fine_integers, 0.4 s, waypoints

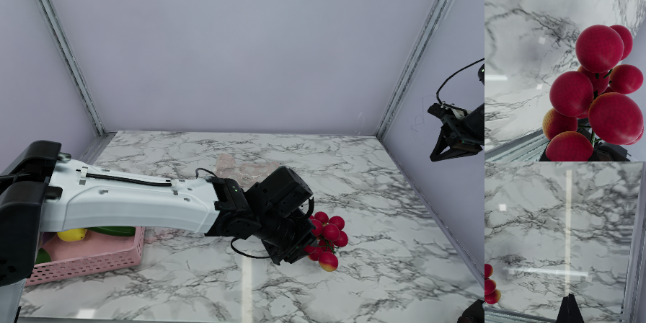R 334 -443 238, 23 20 -95, 0 -98 -20, 0. L 179 -146 114, 12 -69 -71, 37 -64 68, 24. Camera -89 2 574, 76 -1 -65, 0 -100 2
33374,-44259,23772,-29173,328,-3459,0,17926,-14609,11392,23117,5026,-431,2417

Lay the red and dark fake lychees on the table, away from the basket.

33378,-44269,23786,-29168,327,-3457,0,17668,-24470,8019,21097,7095,-329,1842
